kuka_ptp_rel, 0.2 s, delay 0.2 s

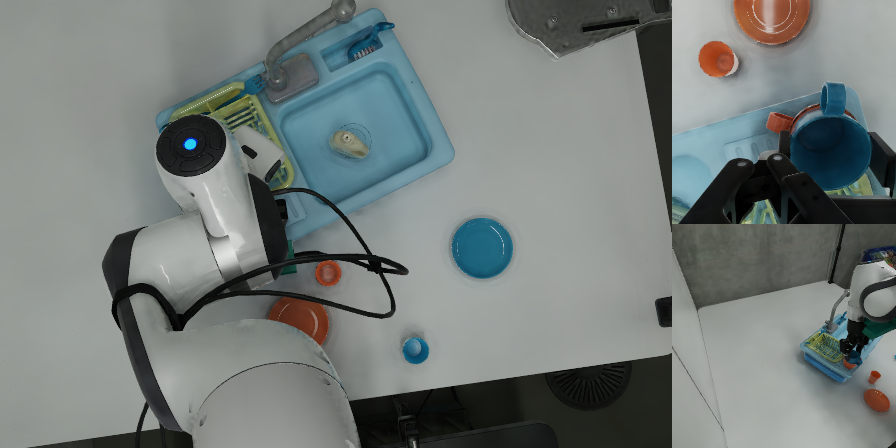R joints -3 30 11 -117 -5 134 13, 537 84 161, -20 2 -98, 1 100 1, 59. Camera 459 -38 1154, 7 -1 -100, -17 -99 0

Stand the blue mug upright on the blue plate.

PTP_REL {A1 -0.21, A2 -1.61, A3 0.19, A4 0.14, A5 0.40, A6 -1.72, A7 -0.30}
GRIP(18.9)
